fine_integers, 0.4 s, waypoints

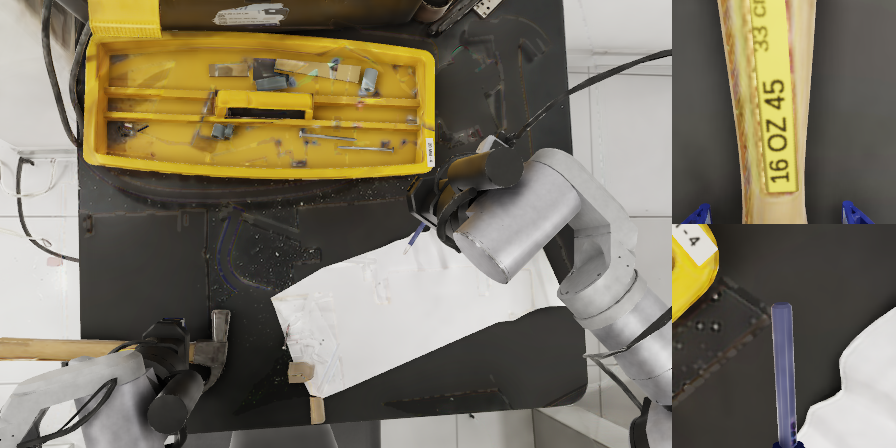R 359 -218 78, 12 1 -99, -55 -83 -7, 6. L 167 132 20, 6 0 -100, 100 -3 6, 55. Camera 302 4 847, 6 -11 -99, 0 -99 11
35886,-21795,7764,-29653,8892,-1761,584,16716,13162,1987,22319,21583,665,5518

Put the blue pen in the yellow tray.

42358,-15867,8444,-25102,17707,-2187,0,16720,13158,1990,22318,21582,665,5632
